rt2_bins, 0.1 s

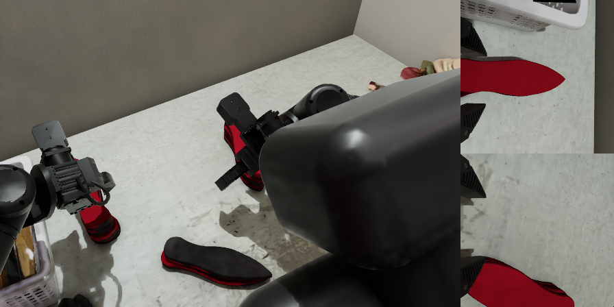R 474 -108 97, 45 14 -88, 30 -95 0, 79. L 566 215 106, 47 3 -88, 6 -100 0, 65. Camera -13 152 766, 61 -31 -73, -46 -89 0

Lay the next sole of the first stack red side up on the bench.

0 132 125 129 127 129 125 72 128 128 128 128 128 128 100
